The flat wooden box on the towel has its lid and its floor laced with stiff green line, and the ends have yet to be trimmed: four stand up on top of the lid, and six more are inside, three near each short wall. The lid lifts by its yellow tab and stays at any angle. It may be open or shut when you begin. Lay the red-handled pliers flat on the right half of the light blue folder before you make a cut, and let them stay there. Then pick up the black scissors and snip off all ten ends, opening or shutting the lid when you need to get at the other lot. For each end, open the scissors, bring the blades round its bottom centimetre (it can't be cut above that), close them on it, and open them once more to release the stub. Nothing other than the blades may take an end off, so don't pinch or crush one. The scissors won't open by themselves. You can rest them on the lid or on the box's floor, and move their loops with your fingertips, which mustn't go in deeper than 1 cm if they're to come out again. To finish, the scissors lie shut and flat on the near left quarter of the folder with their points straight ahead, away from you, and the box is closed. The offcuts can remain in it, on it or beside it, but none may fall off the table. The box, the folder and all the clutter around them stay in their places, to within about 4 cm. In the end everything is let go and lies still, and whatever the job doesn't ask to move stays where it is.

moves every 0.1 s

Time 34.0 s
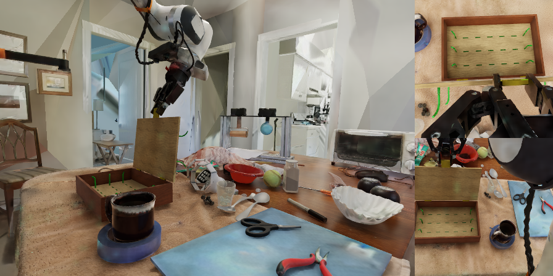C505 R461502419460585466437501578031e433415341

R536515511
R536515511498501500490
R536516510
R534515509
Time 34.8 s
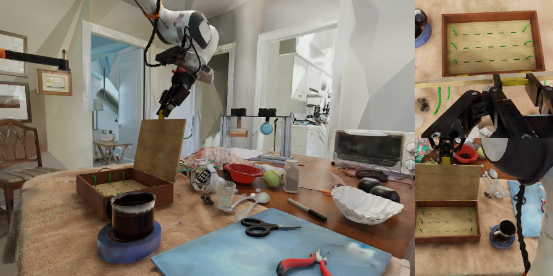C505 R465503422458584465437501578031e437420345

R525512502
R520511500
R514509498
R508508496
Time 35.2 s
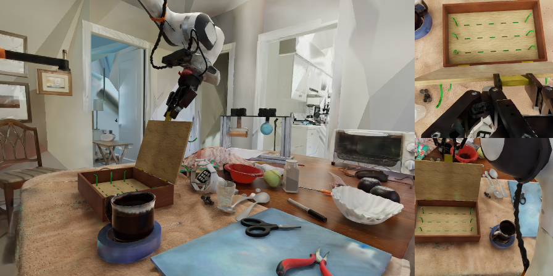C505 R471505424459585467438501579031e439423347

R503506494
R499505493497499500490
R498505492497499500490
R497504492497499500490
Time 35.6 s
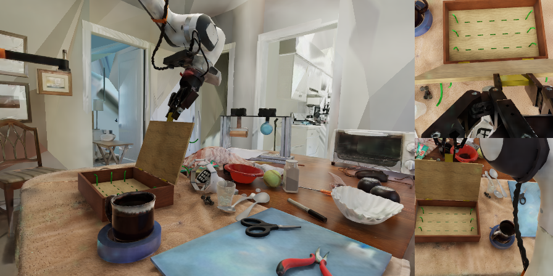C505 R472505425459585467438501579031e440424347

R497504491497499500490
R497504491497499500490
R497504491497499500490
R497504491497499500490
R497504491497500500490
R497504491497500501490
R497504491497500501519
R497504491497500501519
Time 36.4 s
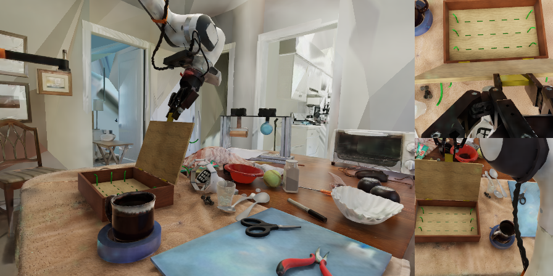C505 R472505425460585467438501579034e440424347

R496504491497500500519
R495502492498500501513
R492499495499500501505
R491495498
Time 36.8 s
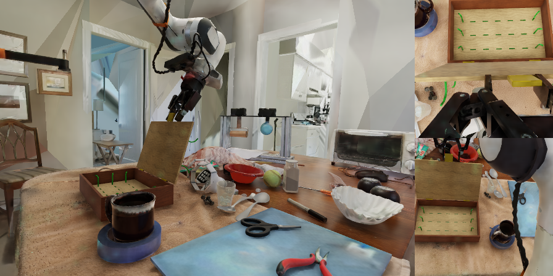C505 R473508423460584464438504578050e441425348

R492494499
R492494499
R493494500
R494495501
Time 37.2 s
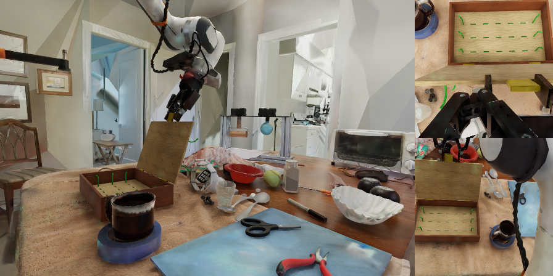C505 R472507422460584464437504578050e440424347

R496496501
R498499501
hold
R501502502
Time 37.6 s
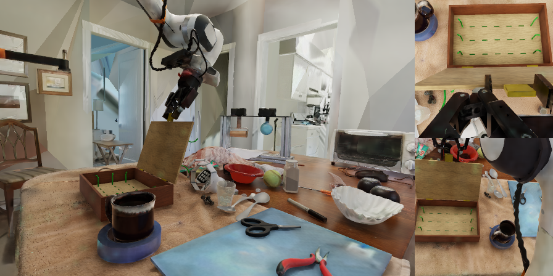C505 R471506422460584464437503578050e439423347

R503489505502498501500
R505474508504495501500
R493473499508488503500
R480476490512482504500
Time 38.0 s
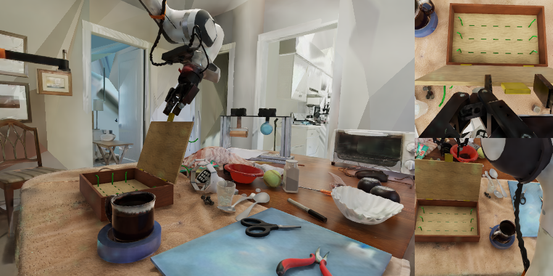C505 R470501423460585466433499574050e438421345

R469485479513478504500
R464493472514477504500
R471500467515476504500
R480504464515476504500
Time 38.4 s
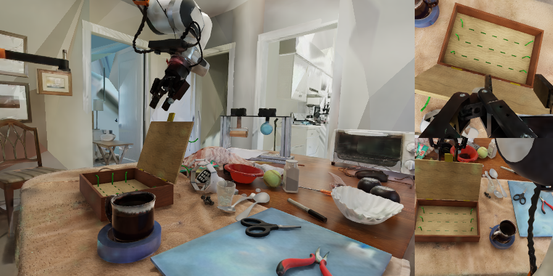C505 R462498417464587468418486556050e431412337

R494507463516475503500
R503509464516475503500
R514511465515475503500
R521512467515475502500
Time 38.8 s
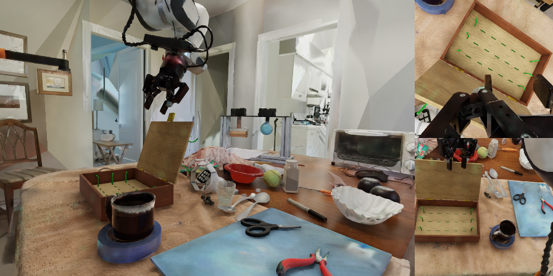C505 R463501406466590472409476532050e426405327

R529514469515474501500
R534514470514473501500
R527510479510480499500
R530509479509479498500
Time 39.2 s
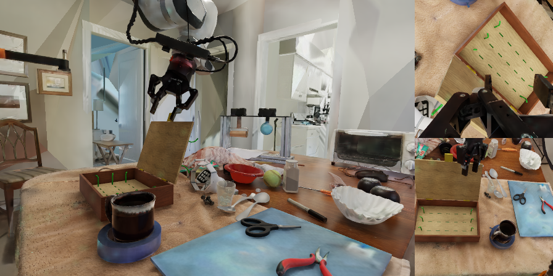C505 R470505398468592477405469509050e425402322

R533510479510477498500
R527507484508481497500
R531508481508480497500
R535509478509478497500
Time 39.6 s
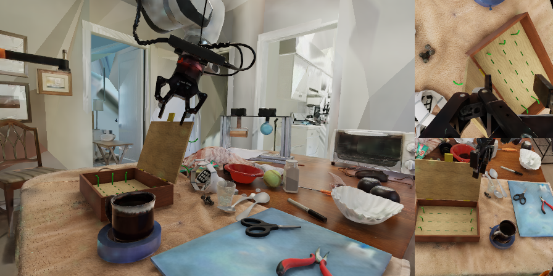C505 R476508392471593480405469493050e425402319

R529506484507481497500
R532508481508480497500
R535509479508477497500
R529506484506481497500
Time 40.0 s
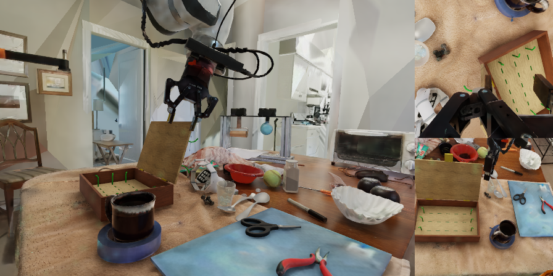C505 R485511385474595483409470471050e425401317

R532507481507479497500
R536508479508477496500
R530506484506481496500
R533507481506479496500
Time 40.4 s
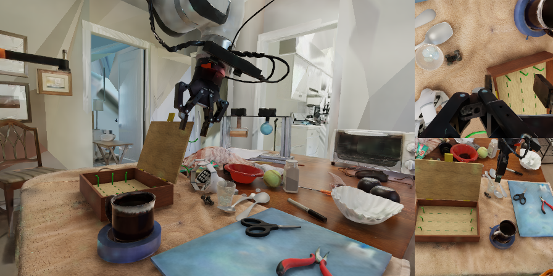C505 R493514379477596486416473454050e426401315

R535508480507476496500
R529506485506480496500
R532508482506479496500
R536509479506477496500
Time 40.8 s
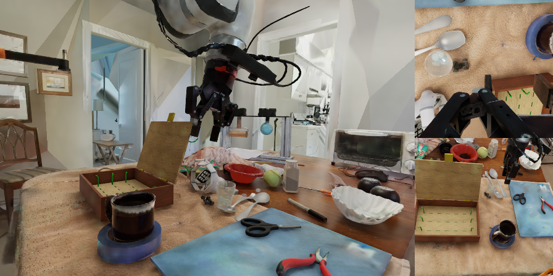C505 R500517373480597489425478437050e427401314

R530506485505480496500
R534508482505479496500
R537511481506476495500
R531509487504480496500
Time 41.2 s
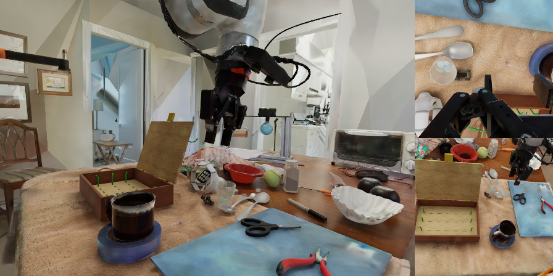C505 R508519366484598492438484423050e429401313

R533514485504478496500
R535518485505475496500
R537525484506472495500
R538530482506471495500
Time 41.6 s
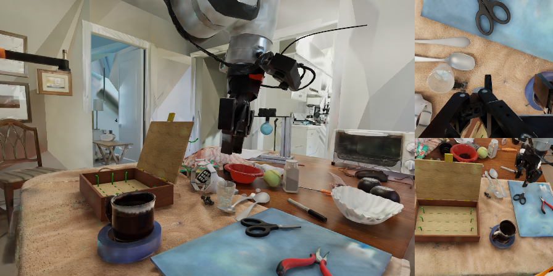C505 R515524361488599496456491411050e431402312

R535535484505470495500
R531539488505469494500
R526544493505469494500
R522547497505470494500
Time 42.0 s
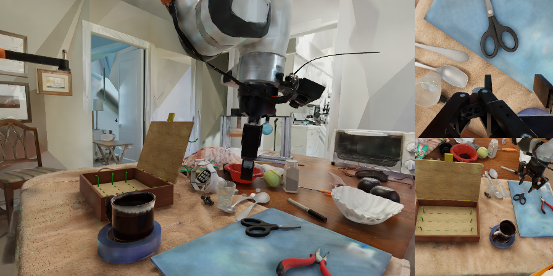C505 R521535355493600499481498402050e436404312

R517537500503477496500
R515534503502481496500
R514529506502484496500
R513527507502485496500
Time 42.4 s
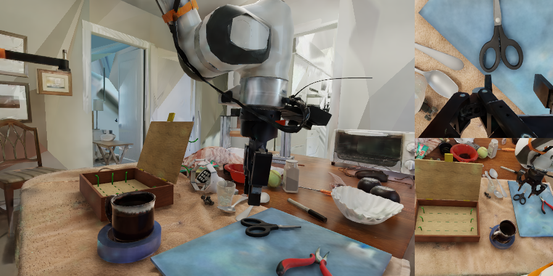C505 R523545353495600501497501400050e441407313

R512525506502487497500
R511519506501490498500e521511493
R510517506501492498500e520511491
R511514507501494498500
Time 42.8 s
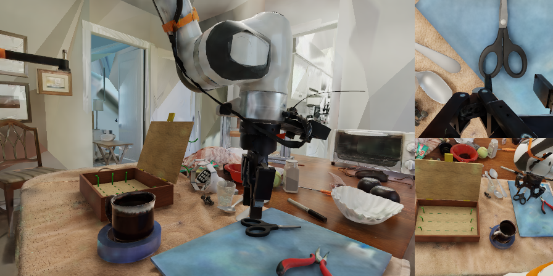C505 R524550353496600502505502400050e445409312

R511513507501496498500
R510513509500496498500
R509513510500496498500
R509513511501497498500e518511492
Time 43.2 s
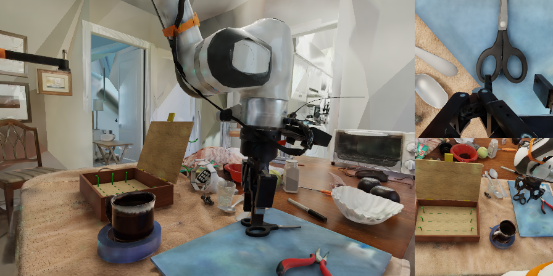C505 R524553352496600502506502400050e447410311

R509511510501497498500e517511490
R510509509
R510506508
R510504510
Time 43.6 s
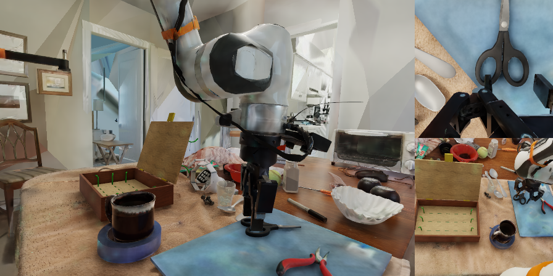C505 R524555352496600502508502400050e449412310

R509502511
R509502511
R509502509
R508502506
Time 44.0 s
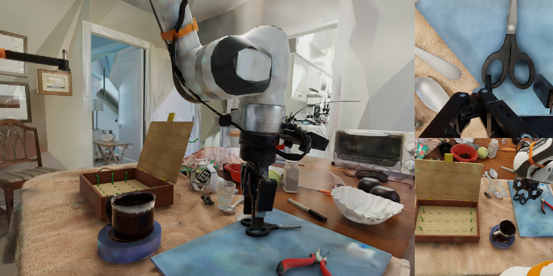C505 R525555354498600502509502400050e450412309

R507502503
R504501501
hold
hold
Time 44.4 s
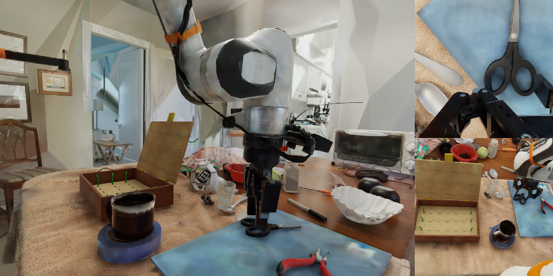C505 R526556355498600503508503400050e452413309

hold
R498499499
R498499499
R498499499
R498499499
R498499499
R498499499
R498499499
R499499499499501501476
R499499499498501502476
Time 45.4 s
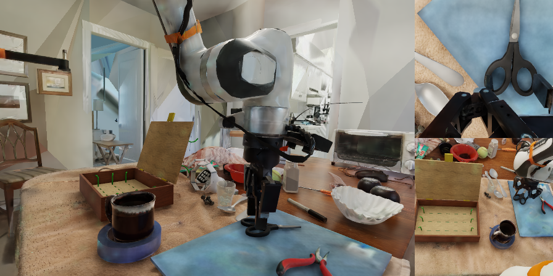C505 R526556355498600503508503400043e452413309

R499499499498501502479
R500499500498501501488
hold
R501500501
